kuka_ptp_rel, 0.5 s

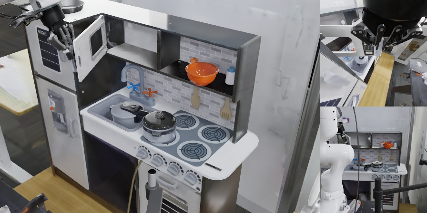R joints 10 -9 2 -130 -24 121 93, 509 33 296, 15 -34 -93, -92 -39 -1, 18. Camera -218 -887 778, 68 52 -52, 60 -80 0

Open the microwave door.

PTP_REL {A1 0.34, A2 0.47, A3 0.61, A4 0.74, A5 0.51, A6 -1.31, A7 2.49}
GRIP(0.2)
